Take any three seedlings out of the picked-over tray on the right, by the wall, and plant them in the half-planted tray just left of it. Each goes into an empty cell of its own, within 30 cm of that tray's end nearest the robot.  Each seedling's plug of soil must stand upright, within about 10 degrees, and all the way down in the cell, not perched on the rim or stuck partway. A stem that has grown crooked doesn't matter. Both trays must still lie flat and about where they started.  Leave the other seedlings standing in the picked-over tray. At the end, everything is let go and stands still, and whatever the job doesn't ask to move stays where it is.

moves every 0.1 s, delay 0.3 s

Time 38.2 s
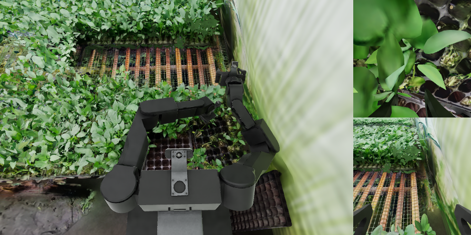C558 R565704448498521598600500502099e609732352 L539771408506600501560497420031e467699381

L501506499502498502500
L502513497504497504500
L503519495504498504500
L503520495503499503500
L500516496
L499509497e504502499
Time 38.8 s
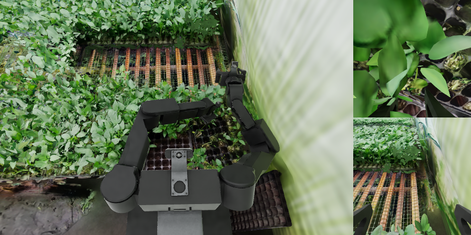C558 R565704448498521598600500502099e609732352 L539773408502600506562504422031e469699380

L499503499e502498500
L499503498
hold
hold
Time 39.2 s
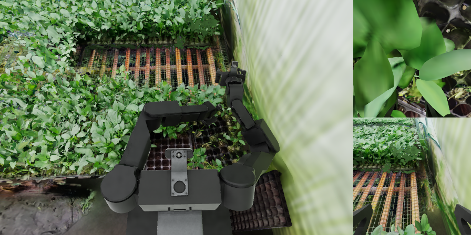C558 R565704448498521598600500502099e609732352 L539778407499600507562506422031e471701380

hold
L502503499499501498500
L503507499499502496500
L501510499499502495500
L499510501498501495500
